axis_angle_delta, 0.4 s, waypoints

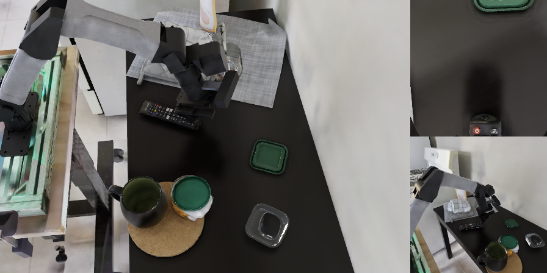R 465 -21 55, 32 -10 -94, -42 -91 -4, 50. Camera 448 -585 880, 4 51 -86, 100 -8 0

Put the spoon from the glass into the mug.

position: -1.2 5.8 8.1; rotation: -0.24 -0.77 0.59 27.9; gripper: 5.1
